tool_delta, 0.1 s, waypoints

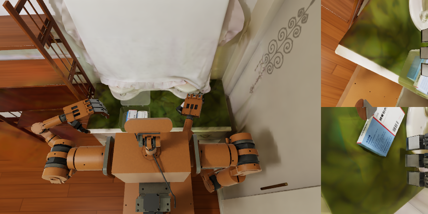R 195 1220 653, 6 100 -4, -92 4 -38, 81, tips -130 -43 140, -185 -134 129, -162 -165 126, -136 -190 114. L -479 1119 488, -8 97 -21, 24 23 94, 115, tips -132 40 142, -207 171 112, -182 200 111, -151 224 101. Camera 1270, -1 87 48, 100 2 0

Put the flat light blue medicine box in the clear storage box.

R500500516501501498499t500500500i500500500m499499500r500500500 L500500500500500500501t500500500i500500500m499501499r500500499
